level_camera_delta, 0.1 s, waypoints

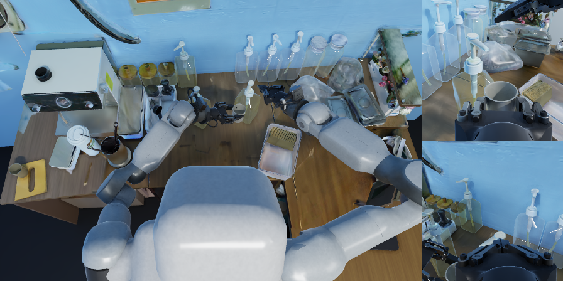R 166 977 664, -48 50 72, 84 0 55, 0. L 95 1090 613, 80 50 34, 44 -10 -89, 51. Camera 1276, -2 91 40, 100 2 0

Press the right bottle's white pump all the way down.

R500499499500500500500 L501499500500500500458
